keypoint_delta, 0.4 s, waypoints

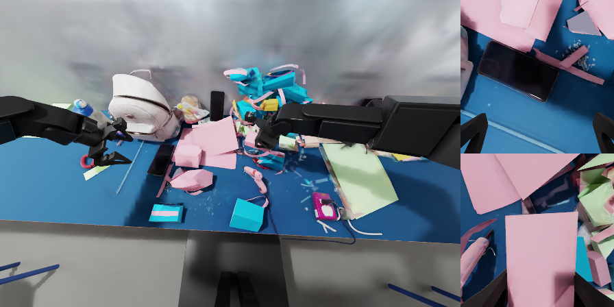R 118 464 328, -27 94 21, 42 -8 90, 50. L -349 425 258, 40 91 12, 29 0 -96, 90. Base. Camera 602, 0 87 50, 100 0 0

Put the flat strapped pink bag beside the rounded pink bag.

R440513433481490498452486498 L500500500501500496499500504
